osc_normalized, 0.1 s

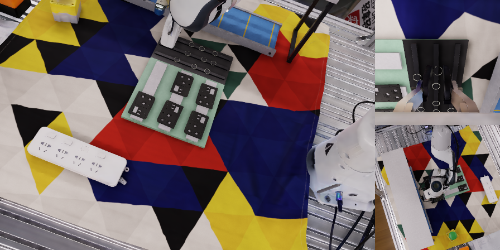R 511 -218 43, 1 -1 -100, 1 -100 1, 15. Camera 399 423 743, -1 -49 -87, -94 -30 18

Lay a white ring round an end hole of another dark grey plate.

[0.008, 0.065, 0.009, 0.000, 0.000, 0.000, 0.75]
